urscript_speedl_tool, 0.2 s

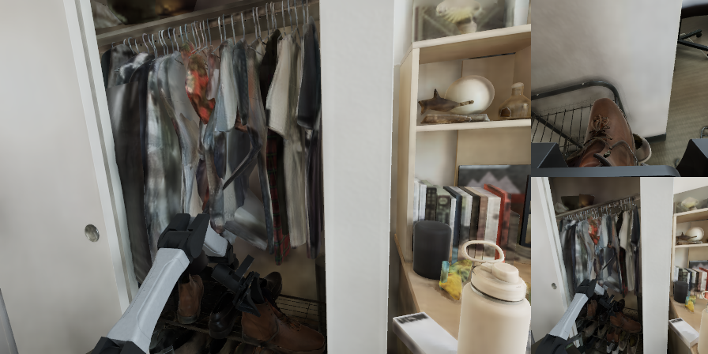R -56 586 766, 82 49 -29, -43 20 -88, 40. Camera 492, -1 18 98, 100 6 0

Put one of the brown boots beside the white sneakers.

speedl(in_tool([0.081, -0.040, -0.092, 0.11, -0.06, 0.09]), a=5)
rq_move(117)
